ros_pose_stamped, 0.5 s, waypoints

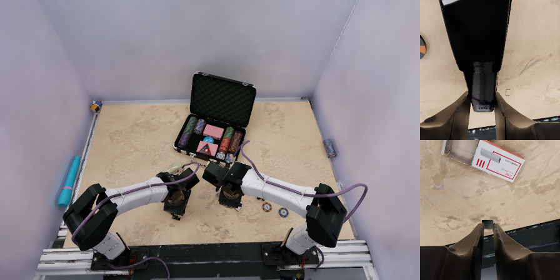R 160 -89 105, 22 -8 -97, -29 -96 1, 11. L 159 111 30, 14 -3 -99, -30 -96 -1, 24. Camera -147 -5 1000, 55 -2 -83, -3 -100 1
right_pose: {position: {x: 0.1599, y: -0.0886, z: 0.1054}, orientation: {x: 0.983, y: -0.143, z: 0.115, w: 0.023}}
right_gripper: {position: 0.0113}
left_pose: {position: {x: 0.1587, y: 0.1107, z: 0.0296}, orientation: {x: 0.986, y: -0.150, z: 0.069, w: 0.006}}
left_gripper: {position: 0.0235}

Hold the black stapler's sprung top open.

right_pose: {position: {x: 0.1598, y: -0.0886, z: 0.1053}, orientation: {x: 0.983, y: -0.143, z: 0.115, w: 0.023}}
right_gripper: {position: 0.0045}
left_pose: {position: {x: 0.1559, y: 0.1125, z: 0.0309}, orientation: {x: 0.956, y: -0.143, z: 0.254, w: 0.033}}
left_gripper: {position: 0.0000}
